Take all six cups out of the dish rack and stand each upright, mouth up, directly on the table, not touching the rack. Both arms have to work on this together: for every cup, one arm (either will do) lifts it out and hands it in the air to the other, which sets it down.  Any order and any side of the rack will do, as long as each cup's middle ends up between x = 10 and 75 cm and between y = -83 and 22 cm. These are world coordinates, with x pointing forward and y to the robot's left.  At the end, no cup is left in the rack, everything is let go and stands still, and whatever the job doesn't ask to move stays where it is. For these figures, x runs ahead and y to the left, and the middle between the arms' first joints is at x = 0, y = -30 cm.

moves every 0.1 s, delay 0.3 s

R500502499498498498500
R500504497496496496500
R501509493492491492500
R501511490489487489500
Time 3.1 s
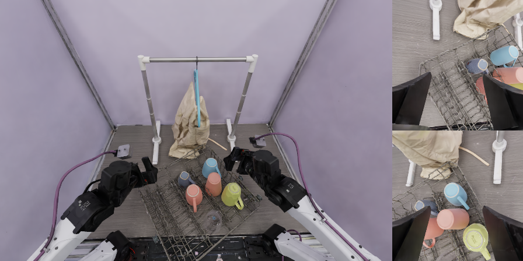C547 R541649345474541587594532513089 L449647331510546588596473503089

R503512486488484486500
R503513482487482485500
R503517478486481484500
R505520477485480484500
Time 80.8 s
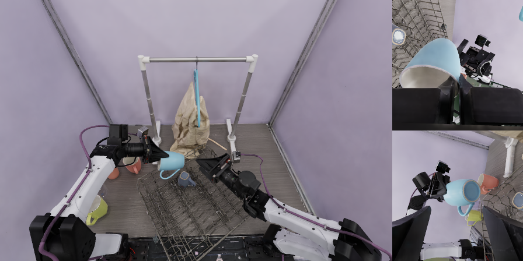C547 R503646338430498571520595522089 L467643345584543533540410515006

R491552505506487467500 L453511487490498522494
R492553505506488466500 L453511488490498521494
R493554505506488466500 L453511488489497521494
R494554504506488466489 L453510489489497521494
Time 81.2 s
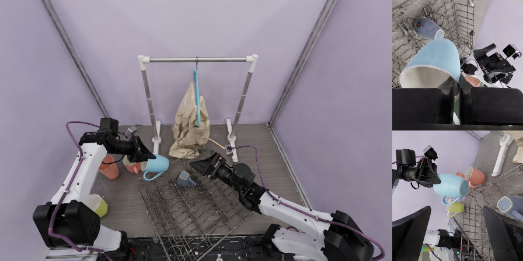C547 R498650339422505562537584539089 L451648346568566533560425526006

R495554504505488467489 L453509490489496522494
R496555504505488466492 L453509490489496522494
R497555503505488466500 L452509490489495522494
R498555502505488466500 L452512490489495522494
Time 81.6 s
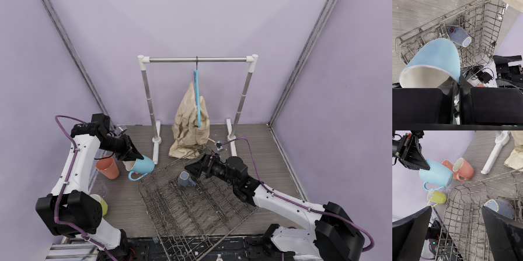C547 R494655341418515555549567555079 L437652348549582530575443535006

R498556499504488467500 L451516491489495522494
R501551497501491473500 L464512489491497516494
R501551495500491474500 L469518488491497515494
R502549495500491474500 L472524489492496515494
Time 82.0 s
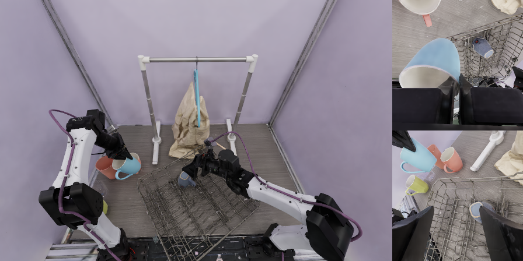C547 R491660344417526550556546568078 L423656350526593526583464544006

R502546496500492475500 L475525490493497514494
R502547496500492475500 L478536490492496515494
R504549496500492474500 L481539491493496516494
R505550497500493474500 L483541492494495516494
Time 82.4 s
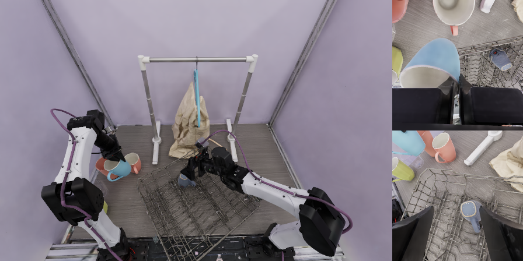C547 R489664345418534546556533576078 L415662350513597521585478548006

R507551497501493473500 L488540493495496513494
R509552496501494474500 L490535494498496511494
R511550496501495475500 L491531494499496509494
R512547496499497478500 L493523493499497507494
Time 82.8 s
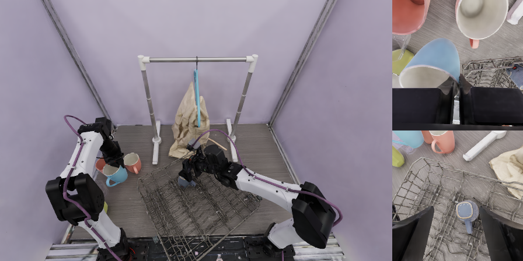C547 R486668345420543541552517584078 L410676349497599514586495551006

R513544496498498480500 L494517493499498505494
R513540496497499482500 L495513492499498504494
R513539496497499483500 L496514490498498502494
R513538495496499484500 L497513487497499502494
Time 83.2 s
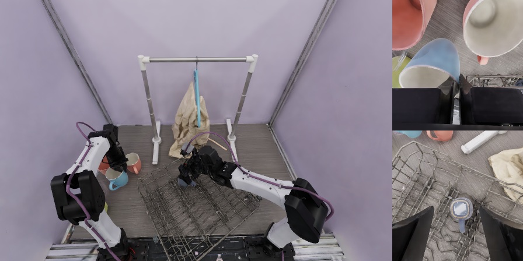C547 R485674345423550540548504587078 L409685349491599513585500553006

R513538494496500485500 L497511487497499501494
R513537494495500486500 L497510487497500501494
R513536494494501487500 L497509487496500501494
R513536494494501488500 L498510486496500501494
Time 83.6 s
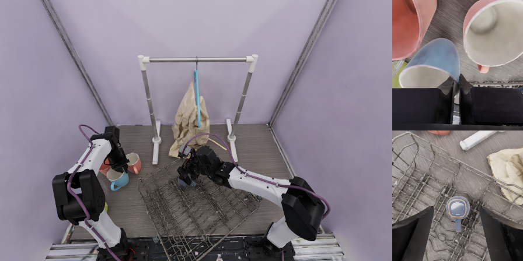C547 R485675346425552540546499589078 L409688350490598515584501554006

R513535494493502488500 L498509486496499501494
R513533494493502489500 L498509485495499501494
R513533494493502489500 L498506485495500501494
R513532493493502489500 L498504485495500501494
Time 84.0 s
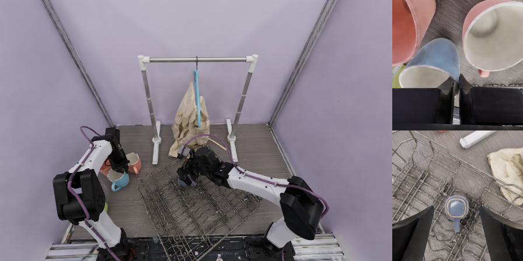C547 R485677346425553540545496589078 L408691351490598516584500554006

R513532493493502489500 L498504485495500501494
R512530493493502490500 L498504484495500501494
R510522494495501493500 L498504484495500501494
R507513495497501495500 L498503485495500501494
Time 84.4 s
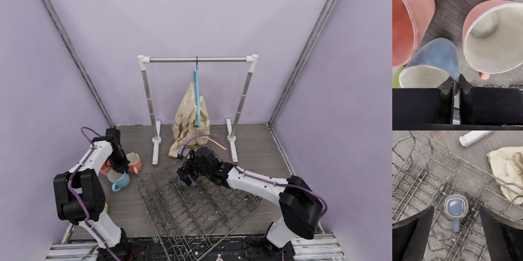C547 R485678346427555540545496589078 L408691351490598516584500554006

R505507496 L498499489497500501494
R503505497 L498497493
R502503498 L499497494
R501502499 L499496496
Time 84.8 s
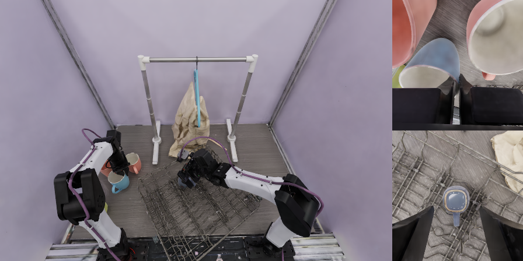C547 R488684345431562538546496589078 L408693348489599513584502554006

R501502499 L500496498
R501502499 L500496499
L500497501
hold
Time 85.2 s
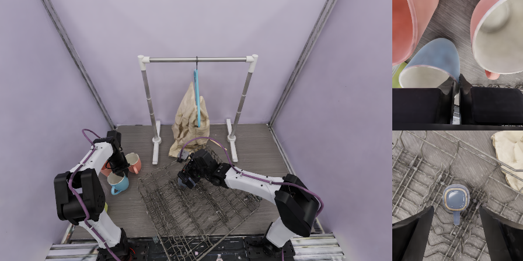C547 R488685344432563538546496588078 L408693347489599511584504555006

R499498500
R499497500
R499497501
R499498501
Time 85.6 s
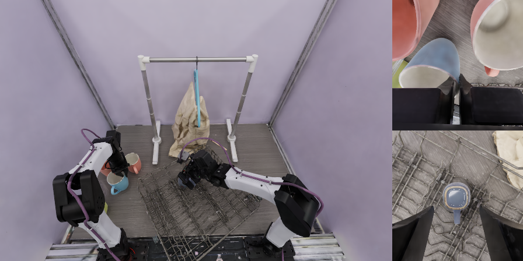C547 R488685344433564538546497589078 L408692347489599512584503554006

R496503502 L500502501
R493509504500500502500 L500504501
R489518507 L500507501
R486528508500500503500 L500509501499500501494
R486528508 L500510501
R487522507501500503500 L499509503
R488508507502500504500 L499509503
R489500506502500504500 L500508503
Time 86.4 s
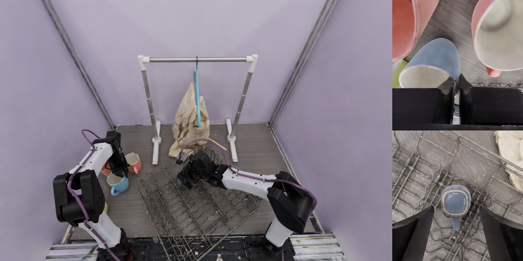C547 R487693345433564537546497589078 L408693346488599511584504554006

R492499504501500504500 L500507504
R494500502 L500506503
R495501502500500502460 L500506503500500501526
R496502501500500502460 L500506503500500501526
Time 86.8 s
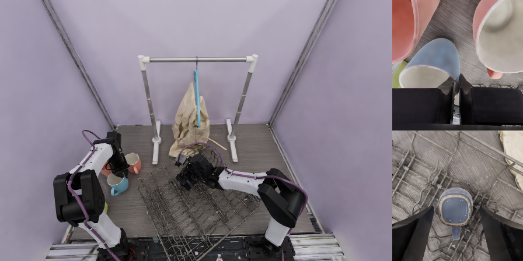C547 R485695347432562538546496589078 L408694346488599511584504554006

R496503500499500501460 L500506503500500500523
R497503501500500501460 L502507502
R498496501500501501460 L502500501
R498489500500501501460 L502494500
